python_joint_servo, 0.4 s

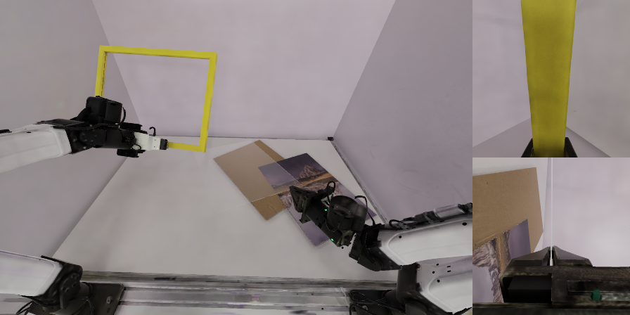R joints 52 81 12 57 27 97, 274 -180 143, 90 39 -19, 18 6 98, 1. L joints -11 80 62 -21 -1 89, 405 324 225, 76 -13 -63, -62 11 -77, 20. Camera -89 6 590, 76 0 -66, 2 -100 1
right.servo_j([0.899, 1.407, 0.210, 0.993, 0.478, 1.689])
right.gripper.move(0.001)
left.servo_j([-0.196, 1.390, 1.080, -0.372, -0.021, 1.556])
left.gripper.move(0.020)

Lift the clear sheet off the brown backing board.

right.servo_j([0.729, 1.341, 0.255, 0.890, 0.320, 1.625])
right.gripper.move(0.000)
left.gripper.move(0.000)
